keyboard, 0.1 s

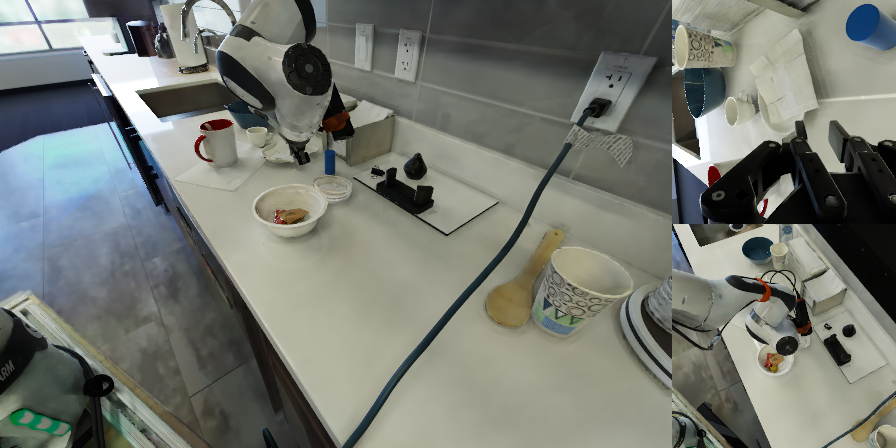R -109 311 694, -20 64 74, 34 75 -56, 24. Camera 404, 0 63 78, 100 1 0

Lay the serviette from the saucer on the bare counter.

> a3 f3 w5 e2 j1 x1
